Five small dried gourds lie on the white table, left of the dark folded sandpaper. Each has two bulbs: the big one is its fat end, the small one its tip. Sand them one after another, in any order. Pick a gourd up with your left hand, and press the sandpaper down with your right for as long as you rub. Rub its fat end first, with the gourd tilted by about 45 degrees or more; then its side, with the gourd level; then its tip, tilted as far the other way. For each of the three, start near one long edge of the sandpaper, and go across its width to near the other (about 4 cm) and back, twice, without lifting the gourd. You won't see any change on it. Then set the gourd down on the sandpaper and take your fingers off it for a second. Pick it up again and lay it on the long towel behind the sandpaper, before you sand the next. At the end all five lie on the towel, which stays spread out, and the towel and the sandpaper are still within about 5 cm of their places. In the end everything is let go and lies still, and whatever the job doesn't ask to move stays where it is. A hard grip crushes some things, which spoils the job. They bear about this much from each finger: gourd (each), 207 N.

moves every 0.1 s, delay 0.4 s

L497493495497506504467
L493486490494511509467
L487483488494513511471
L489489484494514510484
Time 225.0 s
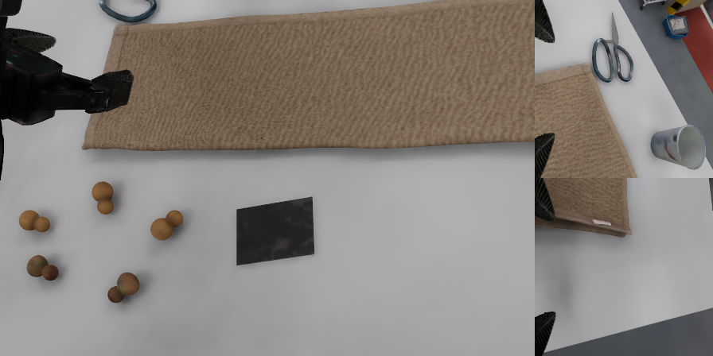C557 R579670334500584554599508487095e535610236 L382660375512577562584526452095e368618257

L486494482494514510500
L486495482494515509500
L486497481493515509500
L486499480493515508500
L487500480493516507500
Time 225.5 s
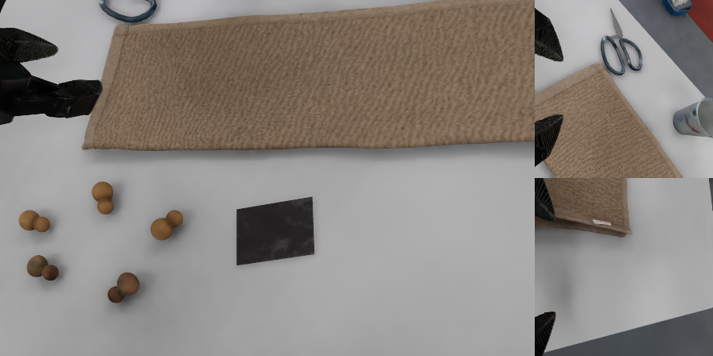C557 R579670334500584554599508487095e535610236 L377656368512585551568531433063e354611260

L486501479493515507500
L486501479493515507500
L487502479493516506500
L486503480493516505500
L486503480493516505500
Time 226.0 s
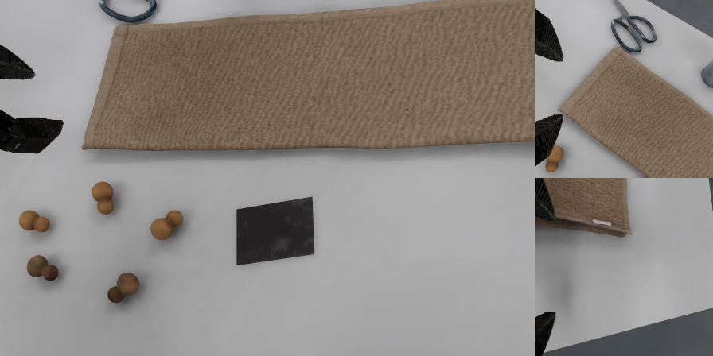C557 R579670334500584554599508487095e535610236 L370654358511592537542530414062e338601258

L484504480493516505500
L484505480492516504500
L484506480492516503500
L485506481493516503500
L490504488496508502500
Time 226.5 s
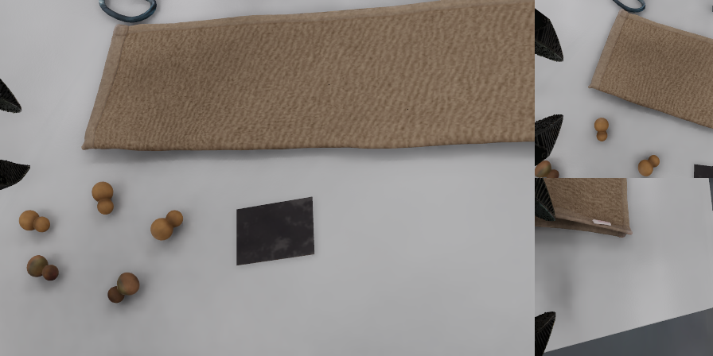C557 R579670334500584554599508487095e535610236 L363655348510597522511521403062e328591255

L492505490496507501500
L492507488495510501500
L490506489496509501500
L495503494498505500500
L496505495498505501500
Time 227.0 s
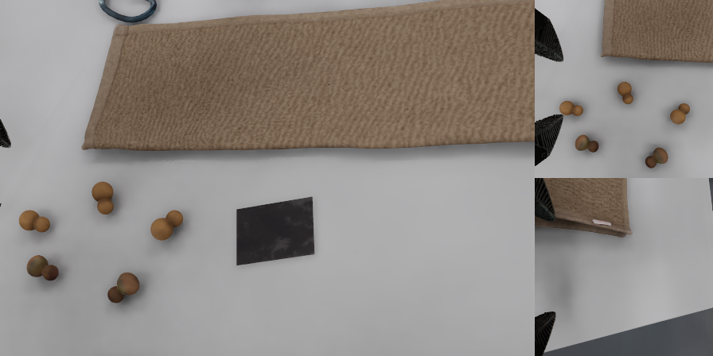C557 R579670334500584554599508487095e535610236 L357658340509599509485510402062e323583253

L497507495497506501500
L496506496497505500500
L497505498498505500500
L498506497498505500500
L498507496498505500500
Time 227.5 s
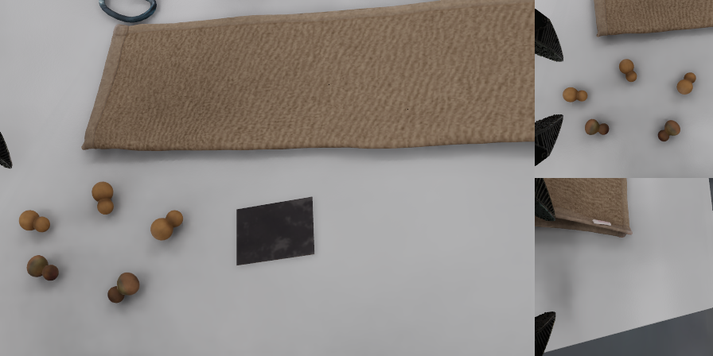C557 R579670334500584554599508487095e535610236 L354660336509600502472504404062e322581253

L498504498498503500500
hold
hold
hold
hold
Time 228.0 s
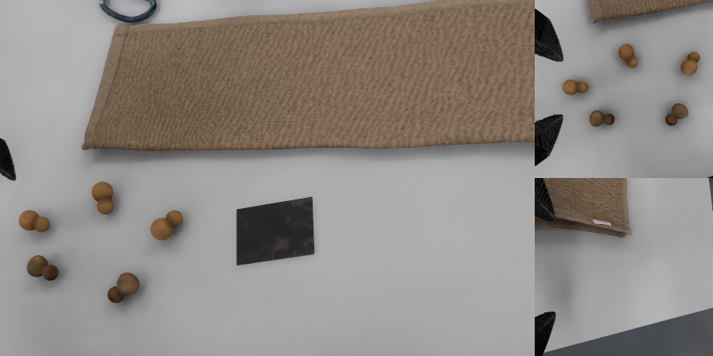C557 R579670334500584554599508487095e535610236 L352663334508600497464500407062e322582255

L500504500500500500487
L500506500500500500487
L500507500500500500490
L500507501
L500507501
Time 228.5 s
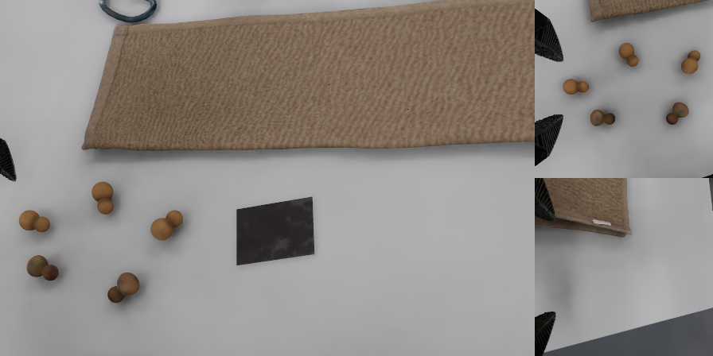C557 R579670334500584554599508487095e535610236 L352663334508600497463500407061e323582255

L500507501
L500507502
L500507502
L500504501
L500505500
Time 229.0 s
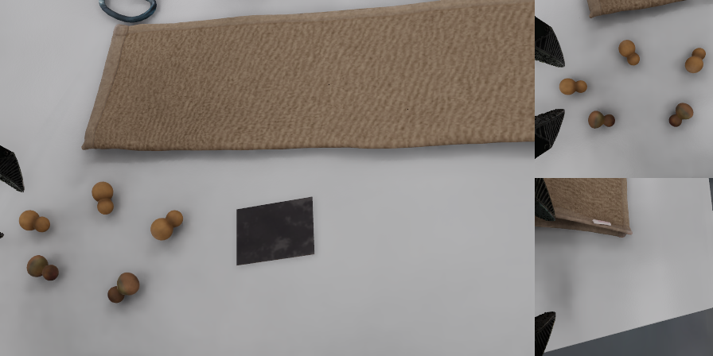C557 R579670334500584554599508487095e535610236 L352667334508600497463500407050e324584255

L500506500
L501508500
L500508500
L500507500
L500507501
